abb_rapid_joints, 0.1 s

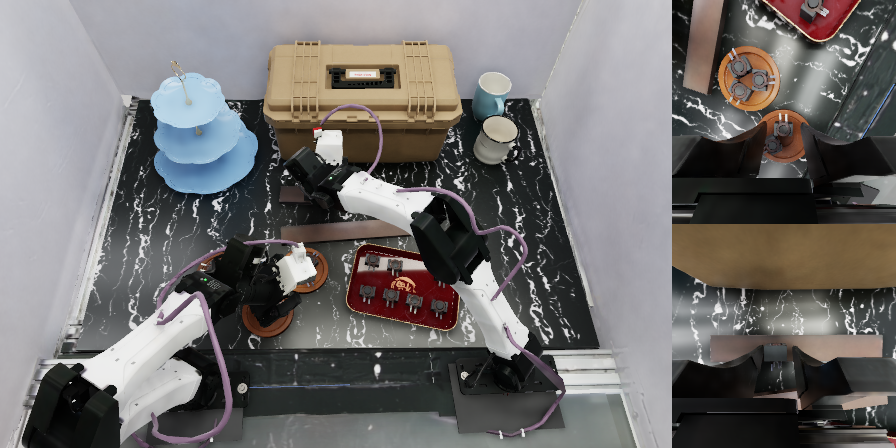R joints 47 135 107 -28 36 38, 446 36 44, 74 -8 -66, -8 -100 4, 47. L joints -32 57 28 -28 22 31, 165 144 56, 24 -59 -77, -94 -35 -3, 54. Camera -164 50 946, 49 -3 -87, -5 -100 0
T_ROB_R: MoveAbsJ [47.0,135.0,107.3,-28.3,36.0,38.0], vmax, fine, tool0;
T_ROB_R: g_MoveTo 46.5;
T_ROB_L: MoveAbsJ [-31.5,56.7,27.8,-27.7,22.0,31.5], vmax, fine, tool0;
T_ROB_L: g_MoveTo 54.1;

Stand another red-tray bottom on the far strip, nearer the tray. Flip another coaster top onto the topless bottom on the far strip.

T_ROB_R: MoveAbsJ [46.9,131.6,110.2,-31.1,36.2,37.0], vmax, fine, tool0;
T_ROB_L: g_MoveTo 54.9;
